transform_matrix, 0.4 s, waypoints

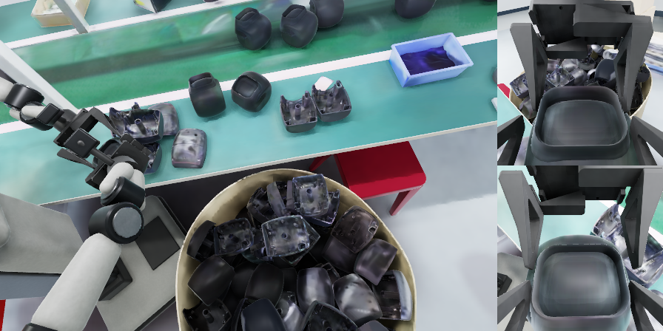R 288 -48 216, -16 82 -55, 96 25 9, 81. L 282 -13 217, 26 -95 -18, -96 -25 -9, 89. Camera 408 -480 752, 18 36 -92, 77 -63 -10
right matrix: -0.211 0.965 -0.157 0.288 0.519 0.247 0.818 -0.048 0.828 0.091 -0.553 0.216; gripper: 0.081
left matrix: -0.043 -0.964 0.263 0.282 -0.203 -0.249 -0.947 -0.013 0.978 -0.094 -0.185 0.217; gripper: 0.089

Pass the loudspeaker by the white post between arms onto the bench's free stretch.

right matrix: -0.211 0.965 -0.156 0.288 0.518 0.245 0.819 -0.048 0.829 0.092 -0.552 0.216; gripper: 0.040
left matrix: -0.034 -0.964 0.263 0.273 -0.211 -0.251 -0.945 0.015 0.977 -0.088 -0.195 0.228; gripper: 0.090
